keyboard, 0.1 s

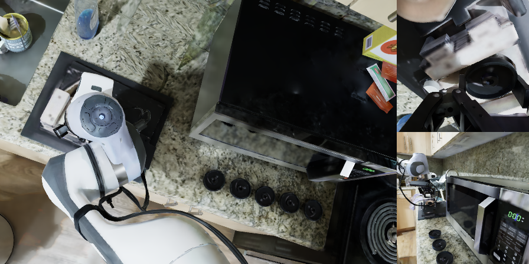R -76 914 235, -17 96 24, -80 1 -60, 59. Camera 1006, 24 95 22, 97 -24 0

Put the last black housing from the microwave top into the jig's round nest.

> x40
